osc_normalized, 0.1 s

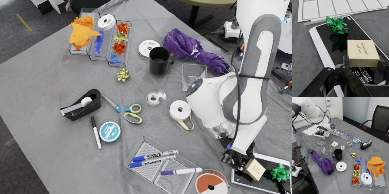R 562 193 47, -9 80 -59, 100 9 -2, 49. Camera 902 52 777, -31 -34 -89, -74 67 0

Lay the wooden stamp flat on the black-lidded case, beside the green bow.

[0.000, 0.000, 0.000, 0.000, 0.000, 0.000, 0.80]
